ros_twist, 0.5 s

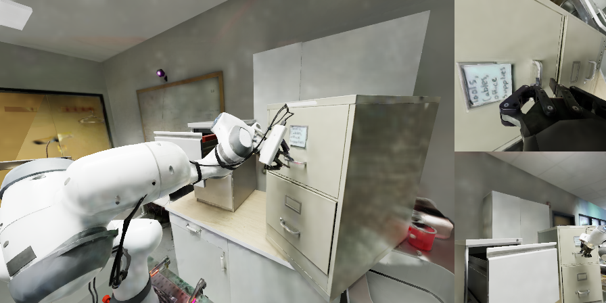R 477 -413 533, 66 -52 -53, -46 28 -84, 31. Camera -176 -552 734, 81 54 -23, 54 -84 -5

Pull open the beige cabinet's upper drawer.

twist: {linear: {x: 0.006, y: -0.003, z: -0.005}, angular: {x: 0.00, y: -0.01, z: -0.01}}
gripper: {position: 0.023}
